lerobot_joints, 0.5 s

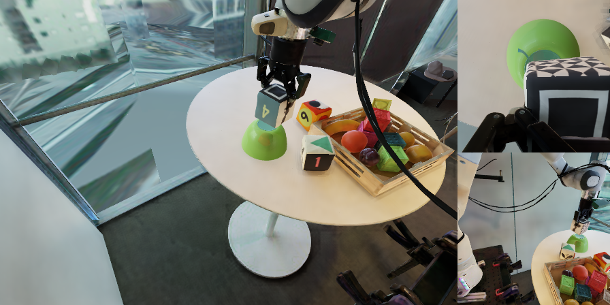R joints -8 29 12 -94 -4 124 -93, 682 36 179, 1 4 -100, -99 -16 -2, 71. Camera 321 435 509, 58 -39 -71, -56 -83 1
{"j1.pos": -8.4, "j2.pos": 29.2, "j3.pos": 12.3, "j4.pos": -94.1, "j5.pos": -4.2, "j6.pos": 123.8, "j7.pos": -93.0, "grip.pos": 80}

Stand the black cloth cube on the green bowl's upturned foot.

{"j1.pos": -6.2, "j2.pos": 35.1, "j3.pos": 10.6, "j4.pos": -88.6, "j5.pos": -7.1, "j6.pos": 123.5, "j7.pos": -89.5, "grip.pos": 35}
